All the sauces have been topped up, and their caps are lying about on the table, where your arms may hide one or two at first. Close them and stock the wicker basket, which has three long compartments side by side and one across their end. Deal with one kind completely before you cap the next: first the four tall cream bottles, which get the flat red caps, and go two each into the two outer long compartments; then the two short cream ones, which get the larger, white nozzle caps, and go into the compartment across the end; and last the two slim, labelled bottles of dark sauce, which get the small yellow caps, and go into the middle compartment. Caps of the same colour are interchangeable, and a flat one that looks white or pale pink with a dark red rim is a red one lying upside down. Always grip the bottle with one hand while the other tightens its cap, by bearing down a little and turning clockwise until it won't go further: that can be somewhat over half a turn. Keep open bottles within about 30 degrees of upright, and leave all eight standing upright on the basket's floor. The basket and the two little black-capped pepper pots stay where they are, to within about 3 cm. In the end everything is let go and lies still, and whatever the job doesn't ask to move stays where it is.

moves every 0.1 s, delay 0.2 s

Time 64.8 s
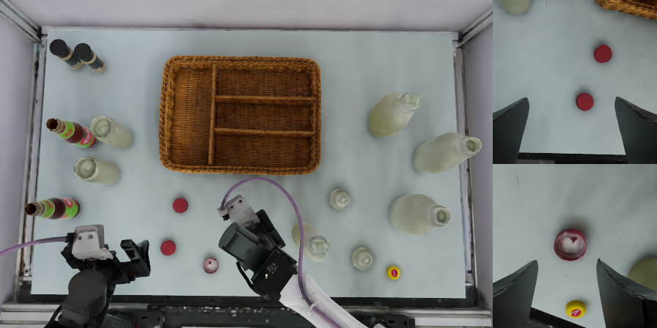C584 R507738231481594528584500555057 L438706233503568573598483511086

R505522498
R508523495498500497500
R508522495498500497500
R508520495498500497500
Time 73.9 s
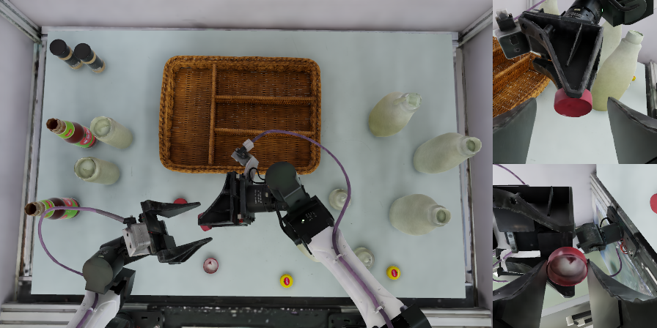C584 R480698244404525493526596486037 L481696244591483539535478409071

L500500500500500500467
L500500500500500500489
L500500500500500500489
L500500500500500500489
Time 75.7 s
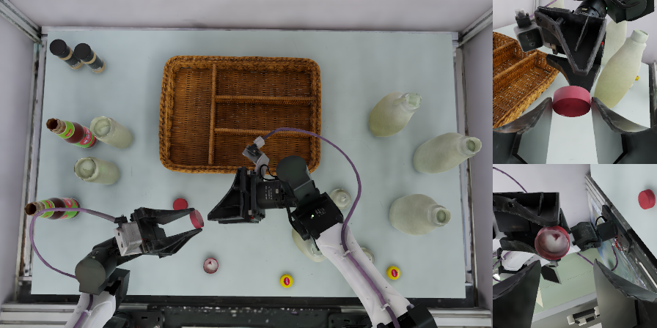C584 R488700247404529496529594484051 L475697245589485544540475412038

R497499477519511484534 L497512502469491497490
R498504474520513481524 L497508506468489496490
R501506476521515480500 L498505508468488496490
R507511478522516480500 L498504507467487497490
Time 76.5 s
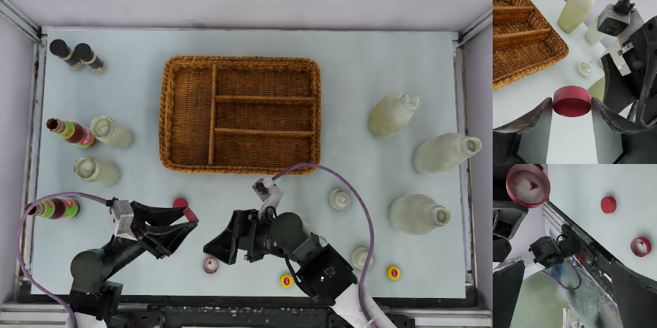C584 R488702230418553524556583508084 L474696248578506562552438441038

R527522482525519481500 L494502498469486498490
R532522485526519481500 L494500496469485498490
R536522487526519482500 L494500494470485498490
R530514499520517487500 L495502494477489498490
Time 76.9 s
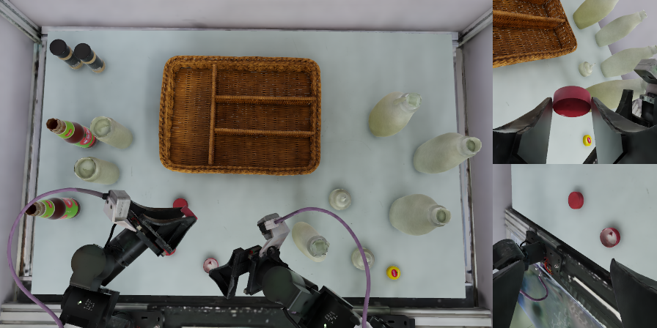C584 R493710217431560542571568519084 L473694249569524568558426467038

R534512502520517488500 L495502492478489498490
R537512502521517488500 L494501492477489498490
R535512501518515489500 L497497493481491498490
R538512498519514489500 L497495493481490497490
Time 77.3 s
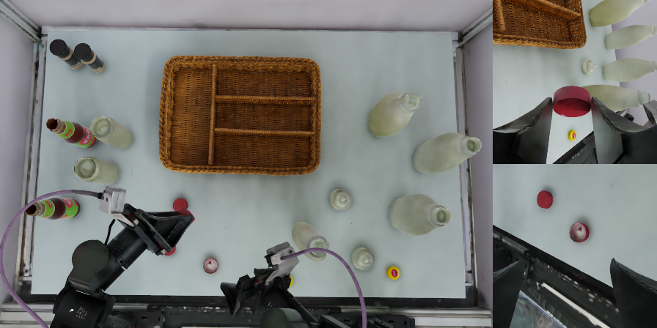C584 R501715213444559558581553524084 L471694248560539569561422490038

R542512504520516490500 L497499492479489498490
R540512505518515491500 L498500492481490498490
R543512504519514491500 L498496492481489498490
R546510508521515492500 L497497490480488498490
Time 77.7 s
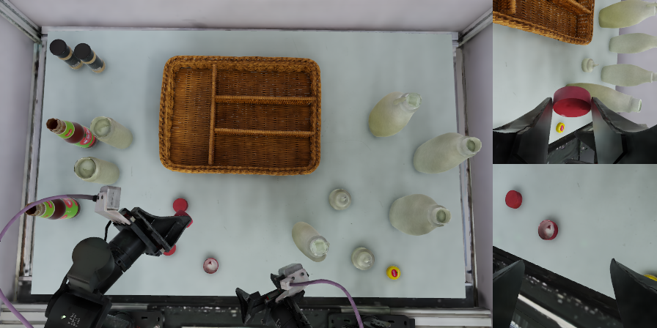C584 R510721208453556568588539528084 L470691247555550567561422508038

R542509508520514493500 L497497491482489498490
R545509510522513492500 L497496490480488498490
R547507514524513492500 L496497488478487499490
R540504514521512494500 L498498490481489498490
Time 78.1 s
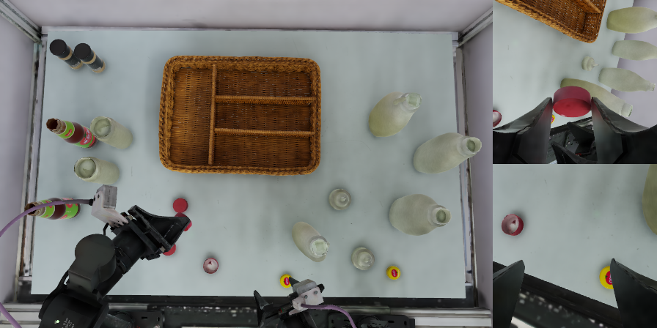C584 R519726207462549578592527528084 L470689245548560564560424526038

R541501517523511493500 L497497488480488499490
R540498520524512493500 L496499486478487499490
R535497518521510494500 L497498488482489499490
R533495519521510494500 L497498487481488499490
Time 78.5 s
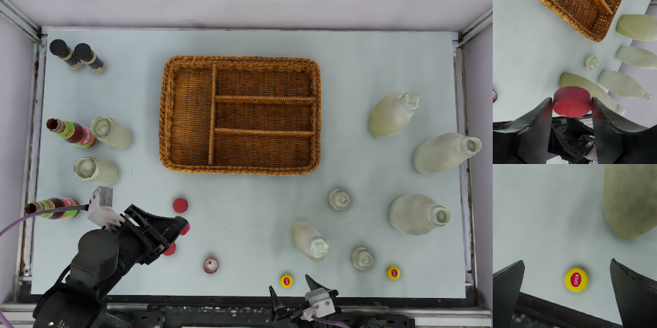C584 R530730209470539587595514526084 L469687243541571557557431544038

R530491519520510495500 L496499484479487499490
R525491516518508496500 L498498487482488499490
R521490514516507497500 L498497486480487499490
R518489513514507497500 L497498483478485500490
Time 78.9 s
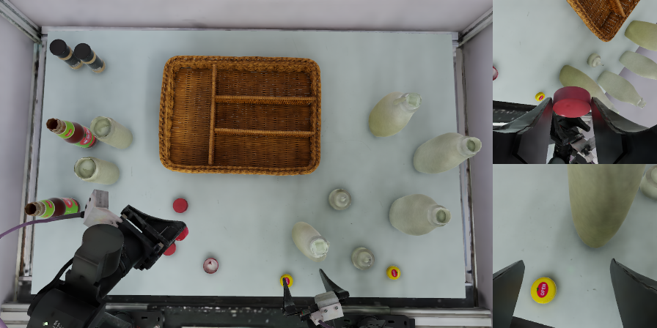C584 R537732212478530593597504522084 L469684241536579549553439559038

R515489511512506498500 L498495483477485500490
R511489508511505499500 L498495484478485501490
R510490507510504500500 L497499484480487501490
R509491507509504500500 L498499485481488501490
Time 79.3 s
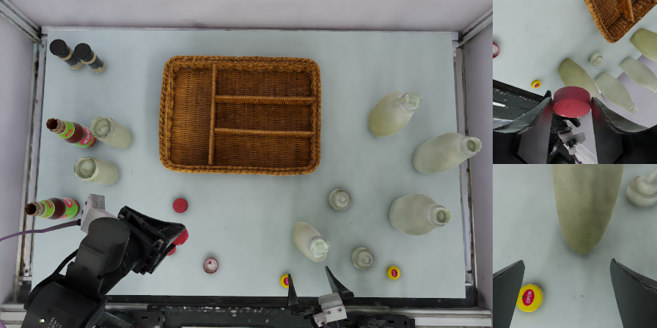C584 R539731213480526594598501521084 L469681238530588538545452576038

R509492507508504500500 L498498486483488501490
R509492506508504500500 L499498488486490500490
R507492505508503501500 L500499490488491500490
R505492504506503501500 L500499491490493500490
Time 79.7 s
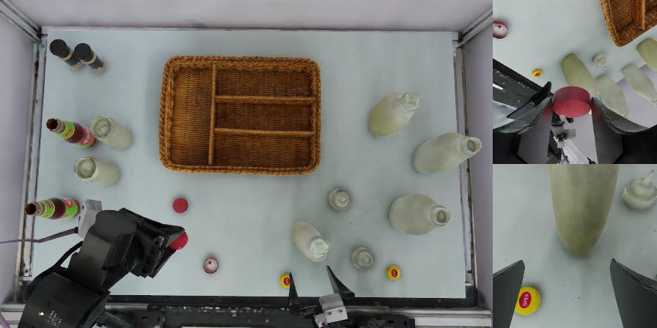C584 R540731214481524595598499520084 L469679237526592530539461584038

R505495503504502500500 L500500493492494500490
R502496502 L500501494494496499490
R501498501 L499502494495497499490
L500502495496497499490
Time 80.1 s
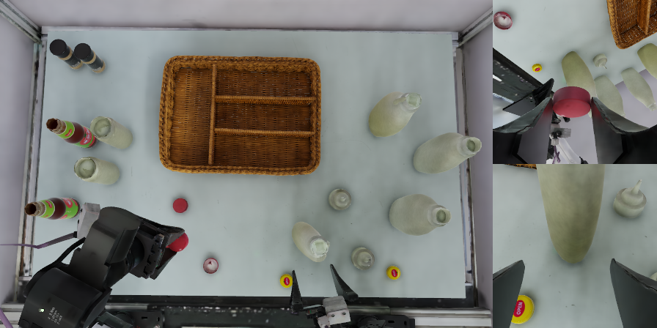C584 R541729215484519597599499517084 L469679236524593526536466587038

L500501495496497499490
L500501496497497499490
L500501496497498499490
L501501497
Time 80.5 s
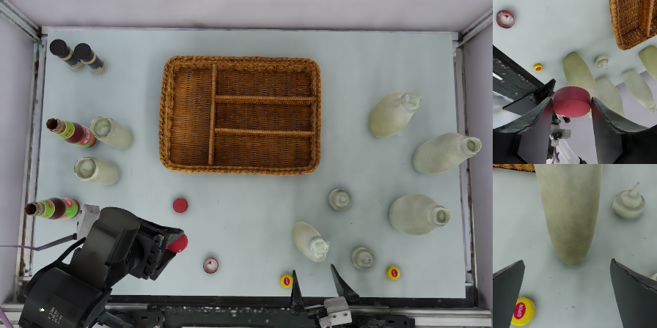C584 R541728215484518597599500517084 L469679235524594525534468588038

L501500498
hold
hold
R498501499
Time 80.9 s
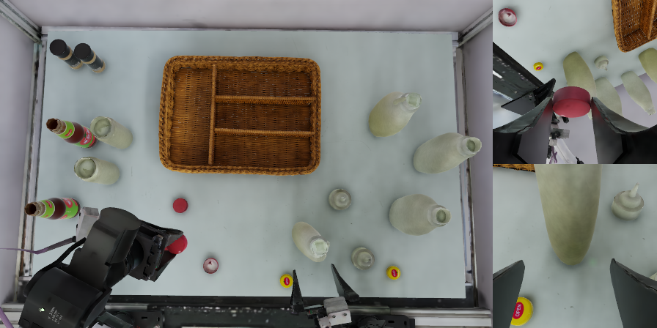C584 R542728215484518597599498517084 L469679235523594524533469589038

R498501499
R493499502
R488498505500501501500
R486497515500505501500
R487498523500508501500
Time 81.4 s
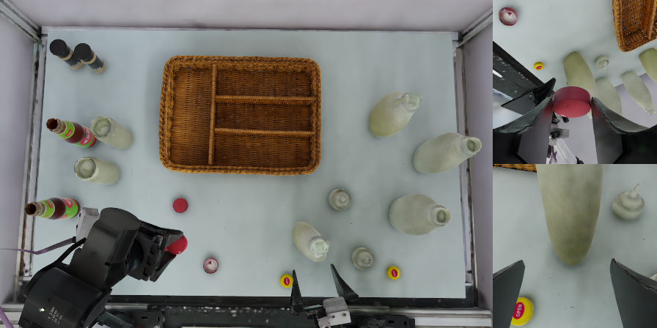C584 R541728216484518597599499517084 L469679235524594524533469589038

R489498520499507501500
R488497518500504503500
R487495516500502505500
R490496517500503505500
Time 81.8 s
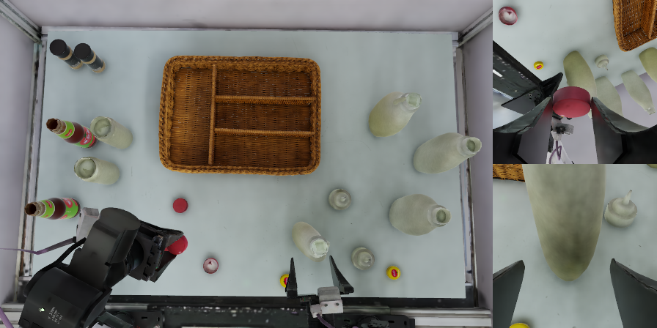C584 R540729223495517598600495506084 L469679235524594524533469589038

R492496516500503505500
R490497512500501505500
R491497509500500504500
R493499508500500503500
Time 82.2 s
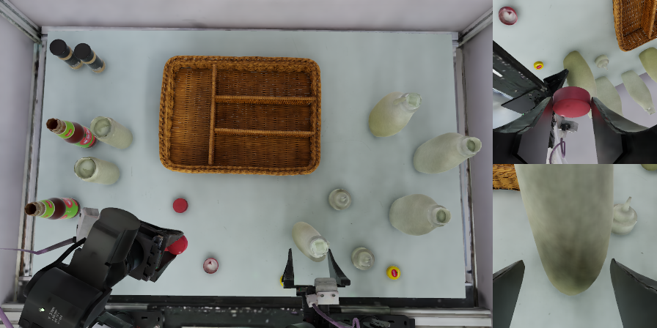C584 R539728227499517599600497501084 L469679235524594524533469589038

R496501508
R498503508499501501500
R498502507
R495500505
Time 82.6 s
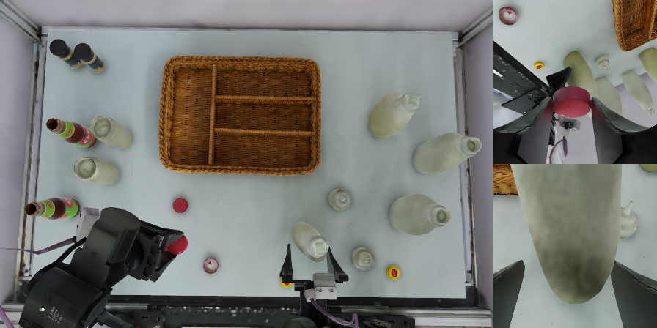C584 R540729229502516599600497499084 L469679235524594524533469589038

R494498503500499503500
R494498502500498503500
R494499501
R495499501
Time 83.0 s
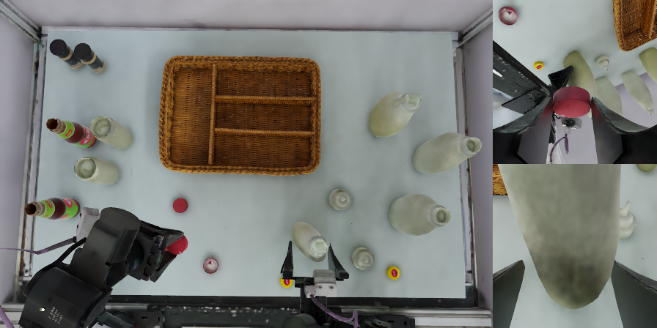C584 R540729230503516599600496498084 L469679235524594524533469589038

R496500501
R498500501
hold
hold
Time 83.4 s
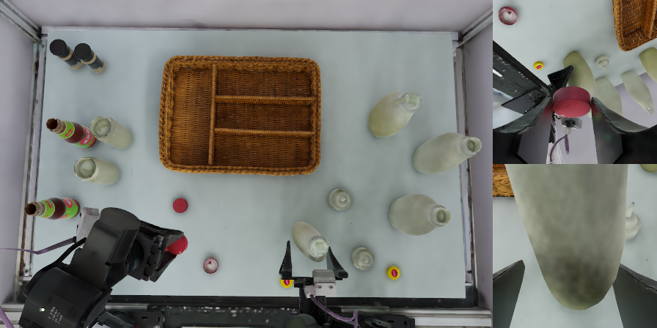C584 R539729230501516599600498499084 L469679235524594524533469589038

hold
hold
hold
R501500500500501500460 L504500501499498500490
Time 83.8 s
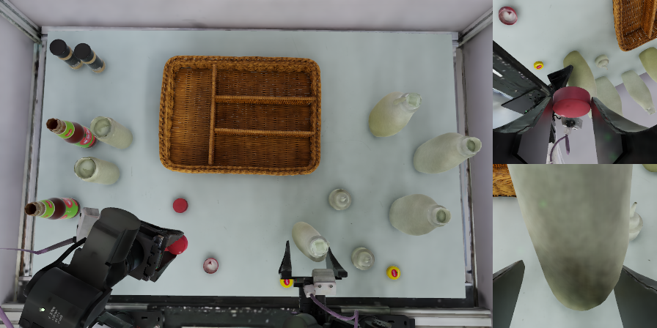C584 R538729230500517599600498500084 L469679235524594524533469589038

R501500500500501500460 L508500501499495499490
R504496499499501496460 L520500500498494499490
R506492498498500492475 L529500499497494499490
R501478499499499495478 L532500500497494499490
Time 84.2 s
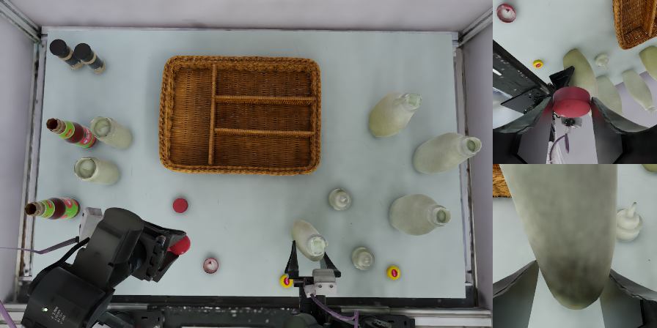C584 R538729230501517599600499500052 L472679234525594523532470590038

R494465502501499498480 L529501501498494500490
R488455504504499503480 L522502501498494501490
R473454509506496502480 L517500502500495501490
R460455513508494501490 L513500502500495501490
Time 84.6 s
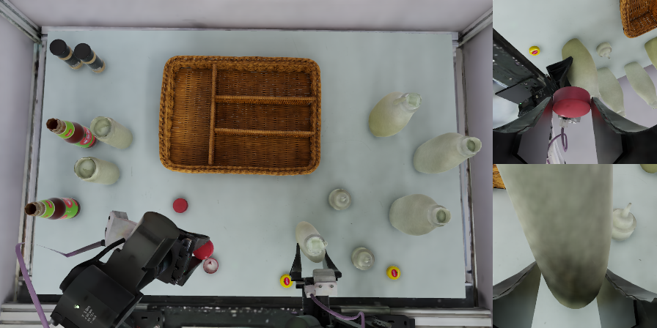C584 R539727229498521598599490505049 L484679232526595519532473591038

R449459517510491501490 L505502503500495501490
R441460519511490503490 L500502504501496502490
R437456521513490507490 L497501505501496502490
R448452518512494512490 L497501504501497502490
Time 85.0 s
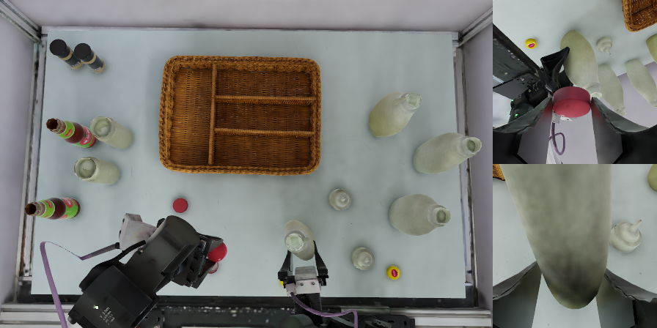C584 R532727231491522597596475514049 L487679232527595518531474591038

R459452514511496516490 L497501504501497502490
R458455515511496516490 L496502503501497502490
R450459519512495514490 L497502503501498502490
R441463522513493512490 L498502502
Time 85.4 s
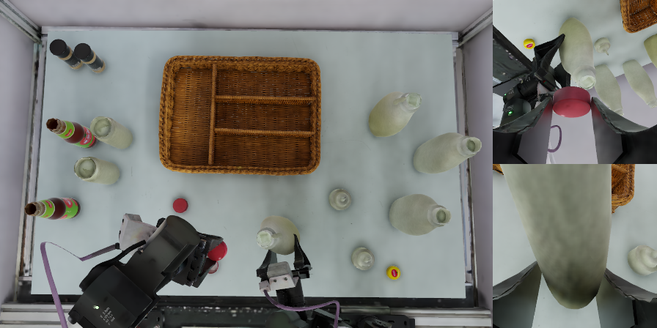C584 R523726234484520597593469522049 L487679232526595519530473592038

R446461519512493513490 L498502501
R451463516512493514490
R458466514511494513490
R460468514510495513490
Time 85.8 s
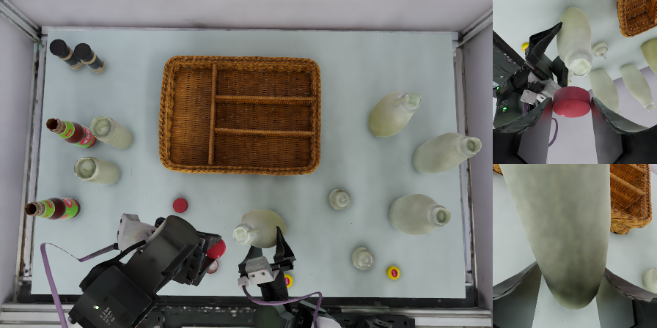C584 R512728238478517596589462527049 L486679233525595521529473592038

R463470513509495513490
R467471511507495513490
R470472509507496514490
R472473508506496514490
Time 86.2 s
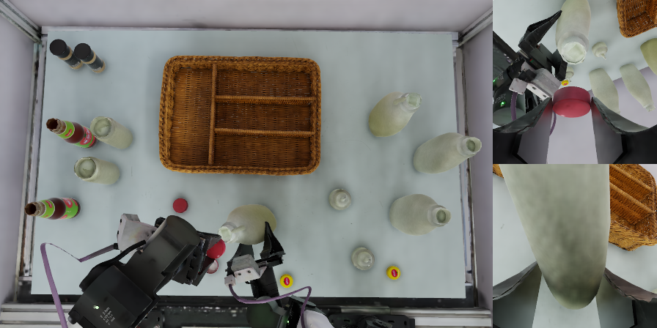C584 R506728241474513596586458529049 L486679233524595521529472592038

R473475507505496513490
R473477507505496513490
R474478508505496513490
R475479507504497513490
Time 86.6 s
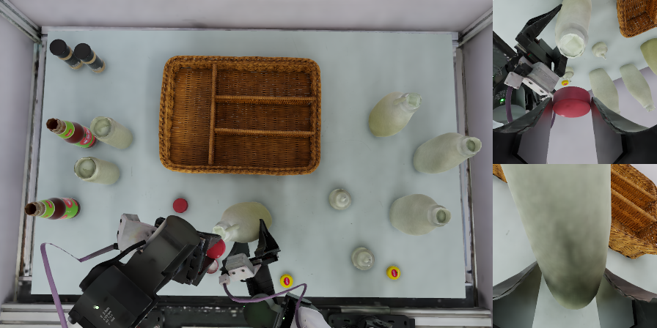C584 R503728242473511596585457529049 L486679233524595521529473592038

R478479506503497513490
R480479504503497512490
R481479504503497513490
R481479504503497513490
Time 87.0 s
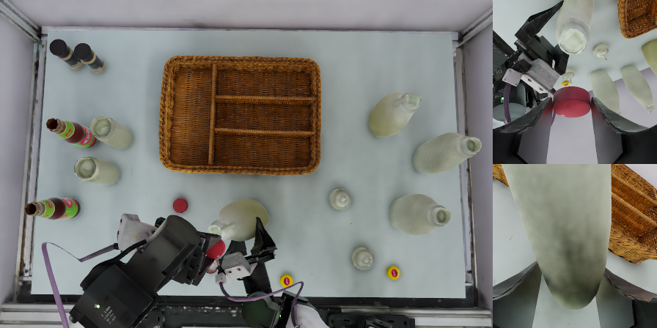C584 R502728243472510596585457529049 L486679233524595520529473592038

R481479504503497513490
R482479503502498513490
R483479503502498512490
R487480502502499511490
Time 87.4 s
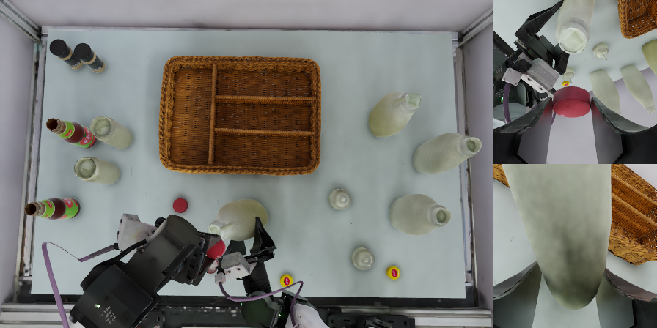C584 R501728243471510595585457530049 L486679233524595520529473592038

R493481502503500509490
R497484501503501507490
R499486501503502506490
R500488501502502505490
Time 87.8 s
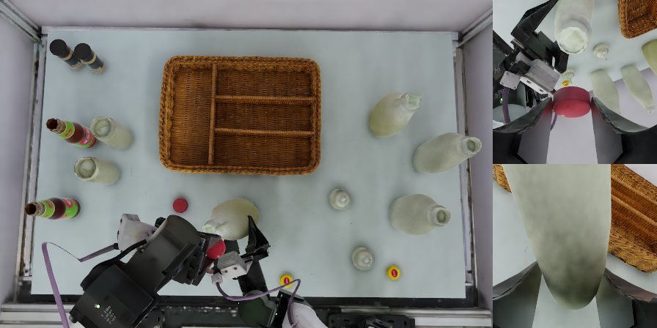C584 R497726243468508594587462533049 L486679233524595520529473592038

R501490501502502503490
R502493500
R502495500
R502496500
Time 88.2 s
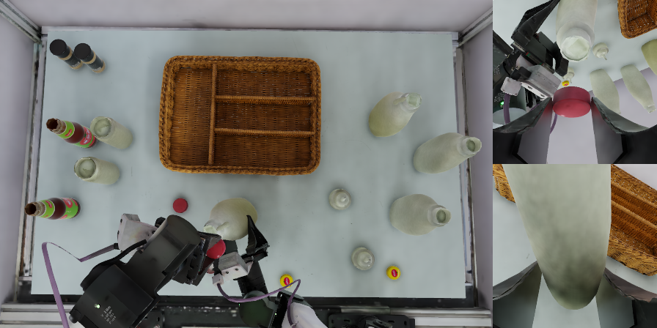C584 R497724244468506595588465531049 L486679233524595520529473592038

R501497500
R500498500
R500498500
R500498500
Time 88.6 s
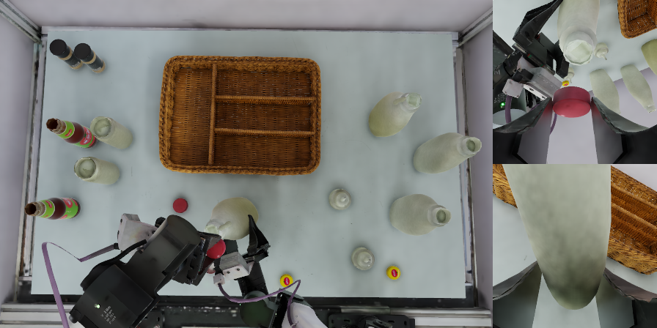C584 R497724244470505595589466530049 L486679233524595520529473592038

hold
hold
hold
hold
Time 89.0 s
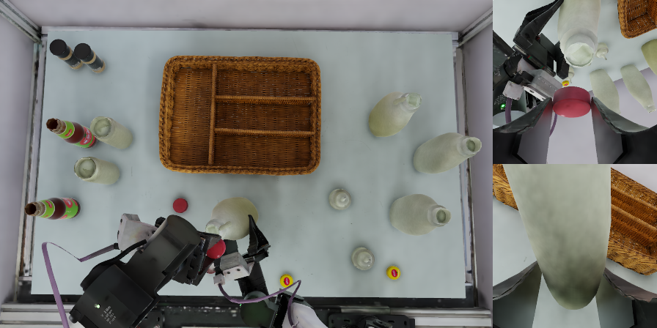C584 R497723244470505595589466530049 L486679233524595520529473592038

R500502500
hold
R500502500 L498501504500501498490
R499502499 L495504508500502497490
R499502499 L491508514499502496490
L489510518499502496490
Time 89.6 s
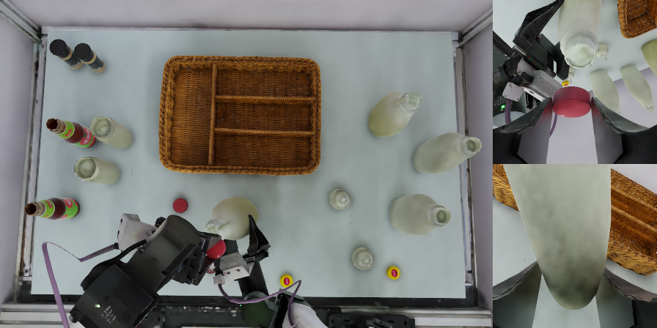C584 R497723244470505595589466530049 L485681234525595520528473592038

L494507513500502497490
L500508508500503497490
L504510504500504498490
L504509502500503498490
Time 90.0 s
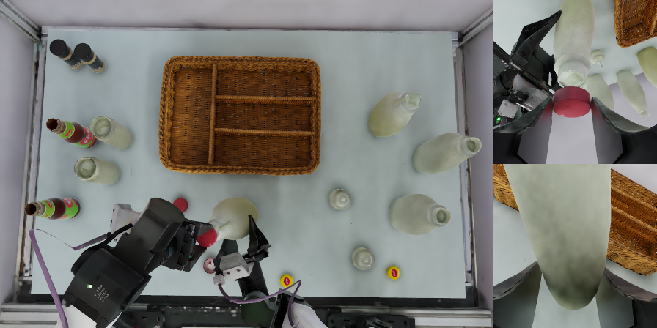C584 R497723244470505595589466530049 L482683238526595519527474593038

L503507503
L503505503
L503504503
L503504502
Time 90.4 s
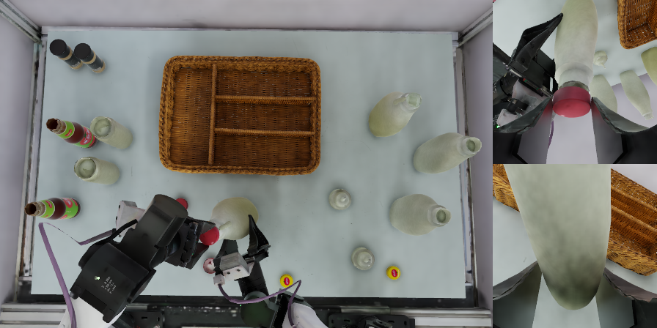C584 R497723244470505595589466530049 L483687238526595518528475592038

L503504502
L503504502
L503504502
L503504501
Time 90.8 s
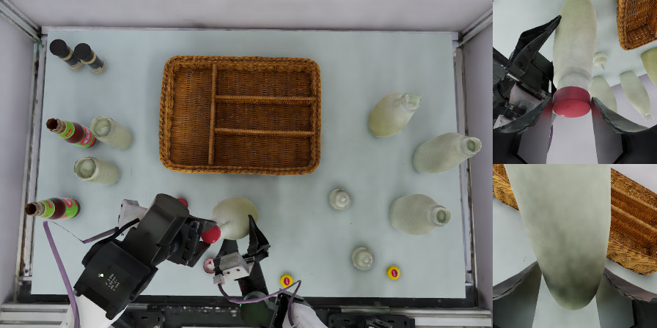C584 R497723244470505595589465530049 L484689239527594519528474592038

L504506501
L504507501499501500490
R499498500 L504506501
R499498500 L503506502
